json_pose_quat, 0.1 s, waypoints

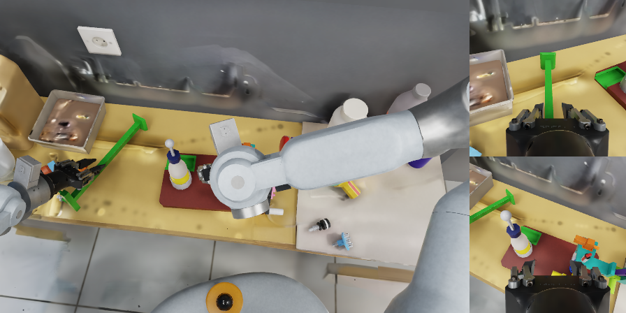R 450 -52 233, 50 5 -87, 9 -100 -1, 60. L 612 263 76, 55 -53 -64, -69 -73 1, 32. Camera 84 -4 991, 45 -10 -89, -23 -97 0
{"right": {"position": [0.450, -0.052, 0.233], "rotation": [0.016, -0.965, -0.045, -0.258], "gripper": 0.060}, "left": {"position": [0.612, 0.263, 0.076], "rotation": [0.162, 0.843, -0.333, 0.391], "gripper": 0.032}}

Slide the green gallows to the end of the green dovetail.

{"right": {"rotation": [0.014, -0.965, -0.045, -0.257], "gripper": 0.061}, "left": {"position": [0.621, 0.262, 0.072], "rotation": [0.157, 0.841, -0.330, 0.399], "gripper": 0.033}}
